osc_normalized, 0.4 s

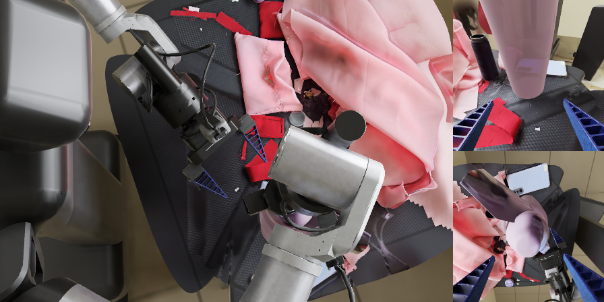R 387 -107 334, 0 0 -100, -96 -28 0, 103. L 320 -35 91, 60 -75 -28, -78 -62 0, 103. Camera 271 -246 1368, 1 20 -98, 100 -7 0

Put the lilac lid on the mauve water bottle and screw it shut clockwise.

done
